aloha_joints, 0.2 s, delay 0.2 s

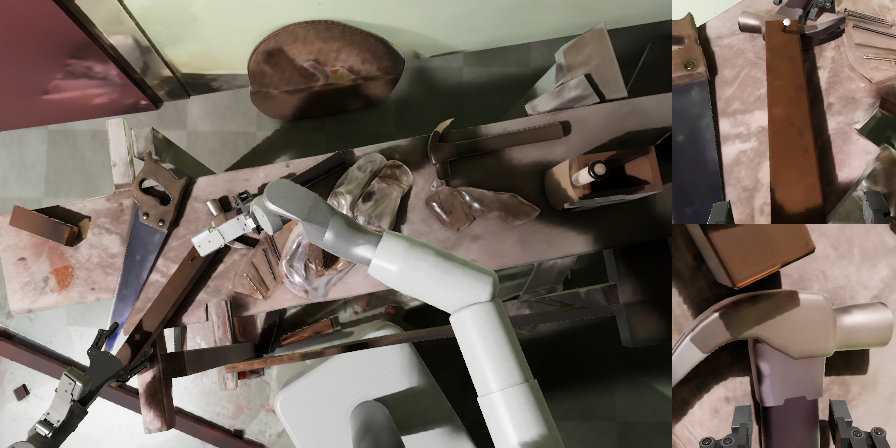R joints 76 14 -80 -48 5 27 58, 620 -53 22, 29 27 -92, 96 -3 29, 44. L joints -33 54 26 -72 -34 11 -70, 517 250 91, 35 -83 -44, -92 -39 -1, 72. Camera 384 -120 1178, 10 -7 -99, -54 -84 0
[-0.580, 0.943, 0.460, -1.249, -0.593, 0.198, -1.220, 1.00, 1.327, 0.252, -1.401, -0.843, 0.094, 0.480, 1.018, 0.61]

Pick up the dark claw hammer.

[-0.580, 0.943, 0.460, -1.249, -0.593, 0.198, -1.220, 1.00, 1.330, 0.248, -1.406, -0.838, 0.095, 0.481, 1.019, 0.55]
